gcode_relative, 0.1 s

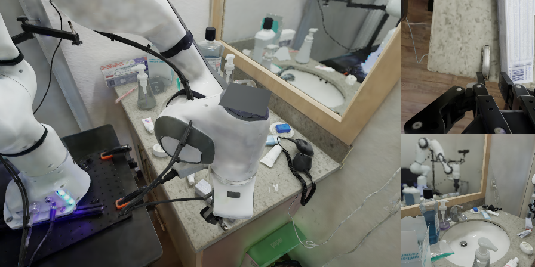R 348 -333 54, 1 1 -100, 99 17 2, 24. Camera 164 -511 570, 38 61 -69, 87 -50 3

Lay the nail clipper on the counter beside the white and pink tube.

G91 G1 X0.1 Y0.2 Z-4.2 A0.0 B0.0 C0.0 S24.1
